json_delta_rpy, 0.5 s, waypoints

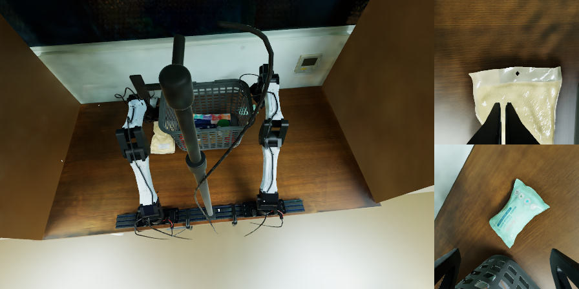R 563 -286 159, 39 9 -91, -70 -62 -37, 86. L 528 271 91, 27 -9 -96, -5 -100 8, 5. Camera -164 -29 1014, 47 -3 -88, -8 -100 -1

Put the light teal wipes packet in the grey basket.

{"right": {"position": {"x": -1.5, "y": -1.7, "z": -40.0}, "rotation": {"roll": -1.0, "pitch": 4.4, "yaw": -1.0}}, "left": {"grip": 0.04}}
